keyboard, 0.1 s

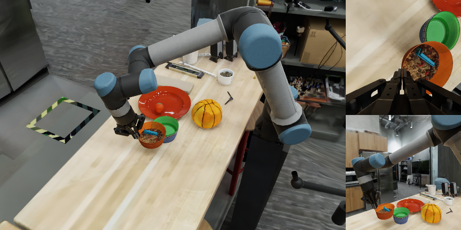R -145 905 855, 26 96 11, 88 -28 38, 2. Camera 1051, 0 68 73, 100 0 0

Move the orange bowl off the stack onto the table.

> a3 f17 s8 x2
